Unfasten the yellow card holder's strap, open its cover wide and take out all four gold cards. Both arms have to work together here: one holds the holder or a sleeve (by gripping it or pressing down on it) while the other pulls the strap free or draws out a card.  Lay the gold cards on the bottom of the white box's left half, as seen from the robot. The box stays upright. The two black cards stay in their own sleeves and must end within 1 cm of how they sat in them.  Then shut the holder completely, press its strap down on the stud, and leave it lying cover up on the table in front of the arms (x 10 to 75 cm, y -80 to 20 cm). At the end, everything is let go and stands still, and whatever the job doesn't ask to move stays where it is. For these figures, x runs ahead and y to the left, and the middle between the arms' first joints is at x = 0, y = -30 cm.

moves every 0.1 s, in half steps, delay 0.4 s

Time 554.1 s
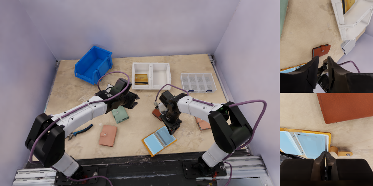C558 R539712320488599490583516554000 L493685353526580554537440571021

R499514498 L513524421491524504500
R499514498 L514524422489524505500
R499514498 L512530419488524508500
R497514499 L512540401485526510500
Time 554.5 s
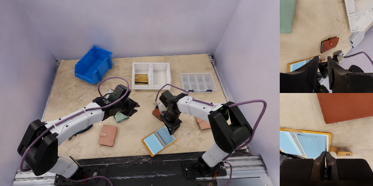C558 R539712320488599490583516554000 L494687343530581550546442567021

R499514498 L509534418486522509500
R499514498 L508534419486522509500
R499514498 L508534419486522509500
R499514498 L511540402485526511500
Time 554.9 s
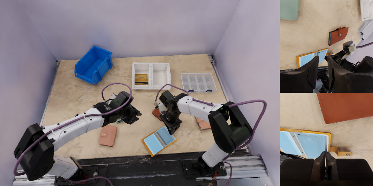C558 R539712320488599490583516554000 L497689332533584543555445563021

R499514498 L506534420487520511500
R499514498 L505538427488518508500
R499514498 L503542437488514508500
R499514498 L504546434488516508500
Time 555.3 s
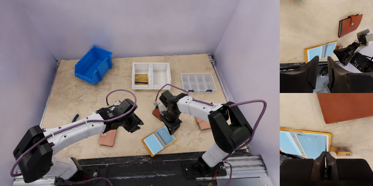C558 R539712320488599490583516554000 L499693321534587536564450559021

R499514498 L509540440489514505500
R499514498 L507542459491508504500
R499514498 L504546471493504503500
R497514499 L506548480493500503500
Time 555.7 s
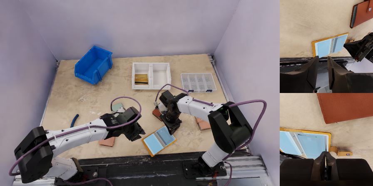C558 R539712320488599490583516554000 L501697311534590529571456555021

R499514498 L505548482495500503500
R499514498 L506542484494498501500
R499514498 L505540487
R499514498 L505538487494496501500
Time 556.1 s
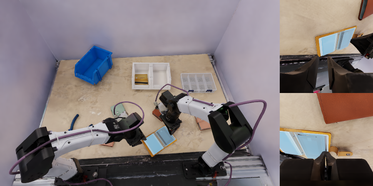C558 R539712320488599490583516554000 L502700306534590526575457551021

R499514498 L505540487495498503500
R499514498 L502534486495498503500
R499514498 L498530487495498503500
R499514498 L497524490495496503500
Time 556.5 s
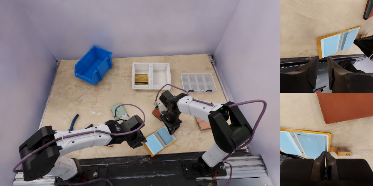C558 R539712320488599490583516554000 L503703305534591525575458551021

R499514498 L496522491495496503500
R499514498 L495524489495496503500
R499514498 L495524489495498504500
R499514498 L496522491495498504500
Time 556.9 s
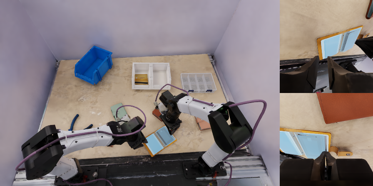C558 R539712320488599490583516554000 L504705304535590525575457550021

R499514498 L497514495
R499514498 L499504498
R499514498
R499514498
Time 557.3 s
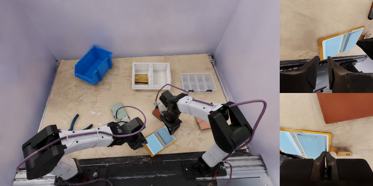C558 R539712320488599490583516554000 L503707303534591524575458551021

R499514498
R499514498
R499514498 L501508502
R499514498 L501516502
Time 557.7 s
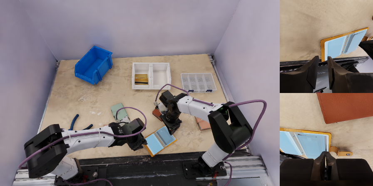C558 R539712320488599490583516554000 L503708303533592523575460553021

R499514498 L501516502
R499514498 L502520504
R499514498 L504518505
R499514498 L504514505
R499514498 L504514503
R499514498 L504514503
R499514498 L507510505
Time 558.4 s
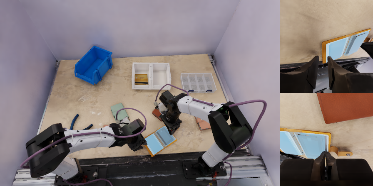C558 R539712320488599490583516554000 L503710303533592523575460553021

R497514499 L511508508
R499514498 L508504507
R499514498 L508498507
R499514498 L508498507
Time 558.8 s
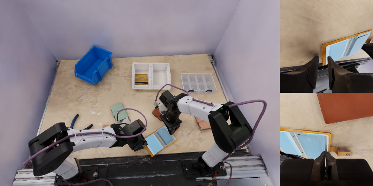C558 R539712320488599490583516554000 L504712303533591523575460553021

R499514498 L505498506
R497514499 L505500506
R499514498 L507500505
R499514498 L505498506
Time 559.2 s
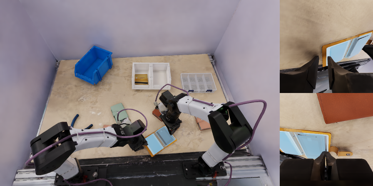C558 R539712320488599490583516554000 L504713303533592523575460553021

R499514498 L504498505
R499514498
R497514499
R499514498
R499514498
R499514498
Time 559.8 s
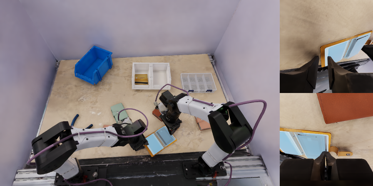C558 R539712320488599490583516554000 L505713304533591523575460553021

R499514498
R499514498
R499514498 L502500504500500500508
R499514498 L504500505500500500508
R499514498 L508502507500500500506
R499514498 L509504505
R499514498 L509504505
R499514498 L509504505
R499514498 L507504505
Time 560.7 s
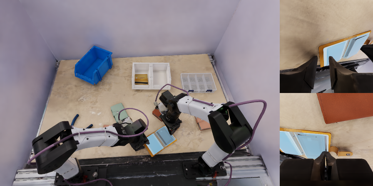C558 R539712320488599490583516554000 L506713304534591523575459552028

R499514498 L508504507
R499514498 L504504503
R499514498 L504504503
R499514498 L504496505
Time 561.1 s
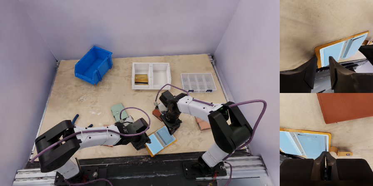C558 R539712320488599490583516554000 L508713305534591523575459552028

R497514499 L506488504
R499514498 L508480507
R499514498 L511470508
R499514498 L514460511505500493500
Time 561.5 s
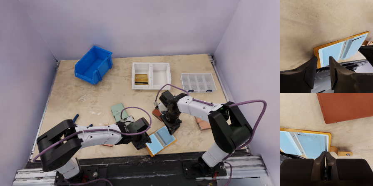C558 R539712320488599490583516554000 L508713306533592523575460553028

R499514498 L518452514508500489500
R499514498 L518458514507500488500
R499514498 L518460514507500488500
R499514498 L517462512507500488500
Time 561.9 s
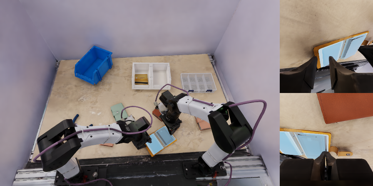C558 R539712320488599490583516554000 L508712306531593522576462553028

R497514499 L517464512507500488500
R499514498 L517464512507500488500
R499514498 L517464512507500488500
R499514498 L517466512507500488500
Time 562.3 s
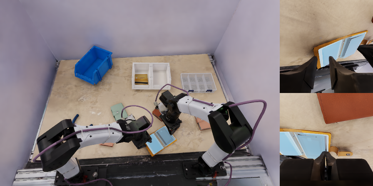C558 R539712320488599490583516554000 L508711306531593521576463553028

R499514498 L516476510506498490500
R499514498 L513488509504498494500
R499514498 L507500505
R499514498 L497508499
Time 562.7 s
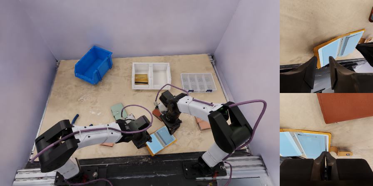C558 R539712320488599490583516554000 L509708306532592522576461552029

R497514499 L494512496
R499514498 L491512495
R499514498 L491512495
R499514498 L491512495
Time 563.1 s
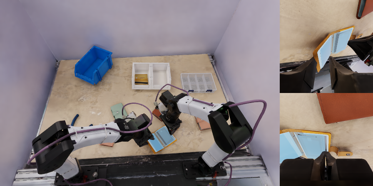C558 R539712320488599490583516554000 L511705308537589525574455550029

R499514498 L491512495
R499514498 L491512495
R499514498 L493512495
R499514498 L493512495
R499514498 L500498500501500497500
R499514498 L512482506505500493500
R499514498 L523466511513502481500
R499514498 L535452519519502471500
R503498501495498504500 L549444528528502460500
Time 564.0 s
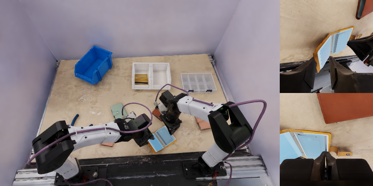C558 R539712320488599490583516554000 L512705308537589526573455551029

R507484505493498508500 L560436533533502453500
R518466514487498515514 L572438539534502450500
R527450525483496524507 L576442543533502453500
R538442537480494532512 L580450546526502461500
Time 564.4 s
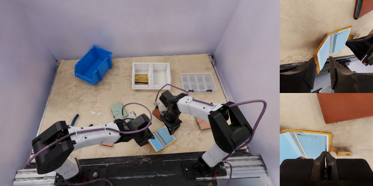C558 R539712320488599490583516554000 L513704309540587528571451550029

R537436540477490540500 L580466546520502473500
R536450534476486543518 L568490536514502482492
R531462523477484540513 L560490533513504485492
R522470514480484536509 L548494526511504486493
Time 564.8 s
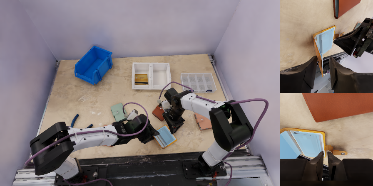C558 R543711323482597485584523550008 L520700314554575538561434544029

R509468505485486529500 L535494517508504489500
R496466500492488521500 L524504508506504495487
R487464495497490517500 L514512502504504498487
R487466495500492513500 L509518500503504501488
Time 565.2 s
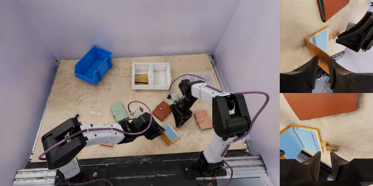C558 R551708330468592476580540545024 L527701319559570541556428541024

R488468499499494512500 L509512500504504498495
R488468499501496511500 L509500500505504496488
R489472501500496509500 L509498500505504496488
R492480497501498506500 L505504497505504496491
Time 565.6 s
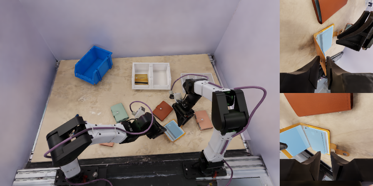C558 R553708331463588471576547546024 L529703320559569542555427541013

R496484497 L505508496505504496491
R499490498 L503506496505504496491
R501492502 L503504496
R500494504 L503504496
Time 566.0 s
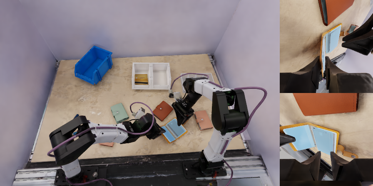C558 R551706331460587470573550547024 L529705320558570541556429542009

R500498504 L505504496
L503504496
L503504496
L503504496
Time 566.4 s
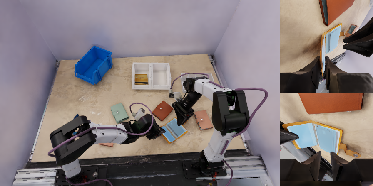C558 R551704330459586469572551547024 L529706319559569542556428541009

L503504496
L501504497
L498504496
L498502496
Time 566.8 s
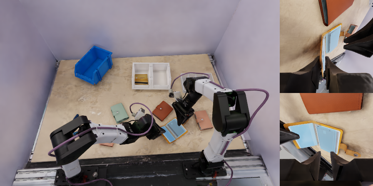C558 R551704330459586470572551548024 L529706320560568542555427541009

L498502496
L498502496
L498502496
L498502496
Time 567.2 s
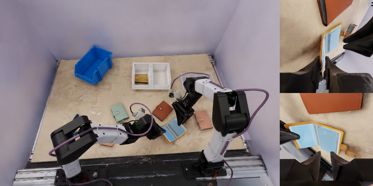C558 R551704330459586470572551548024 L529706320560568542555426540009

L498502496
L498502496
L498502496
L498502496
R490492503497500499485 L489498490491502513491
R481484507497500499485 L479496484484502523491
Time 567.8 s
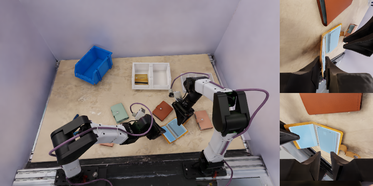C558 R551704331459586470572551548024 L530706320560567542555426540009

R462490498497500499485 L466494474478502533491
R449500482 L450494466475500536491
R458508472490502498500 L451498468479500530491
R461516474493504499496 L449500467480498527491
R467522473494506501500 L451502468482498527491
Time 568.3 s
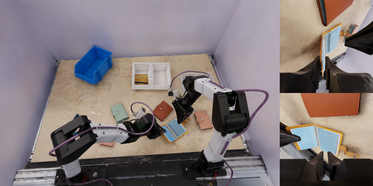C558 R549703333459587472571550550009 L530705320558571541558429541009

R469526473494506501500 L454498469483498524491
R474520477495506503500 L458500472484498523491
R478518482495506503500 L460502472485498520491
R483518484495506504500 L463502473487500519491
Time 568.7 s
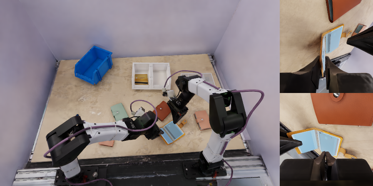C558 R543703331461587471571549551000 L526704317550579535565439545009

R486520480495504503500 L463502473487498519491
R485520478495502503500 L461502474487498519491
R486520480495502503500 L461502474485498520491
R486522480495502503500 L460504472485498520491
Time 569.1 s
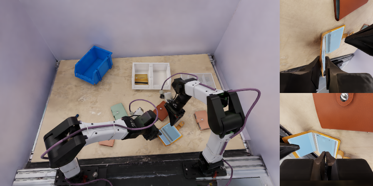C558 R540706330461588471572548550000 L523703315545584531568445548009

R489518481495504503500 L464504475489498519491
R493516481492504502500 L467504478490498516491
R494512483492502502500 L469504482492498515491
R497510484492502502500 L472506483493498512491
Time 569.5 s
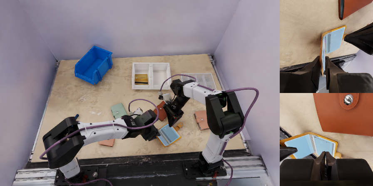C558 R538708329461588472572548550000 L521703313542586528571449549009

R499510483492502502500 L472506483493498512491
R499510483492502502500 L473506484493498512491
R499508483492502502500 L474506483494498512491
R498506487 L479506488495498509491
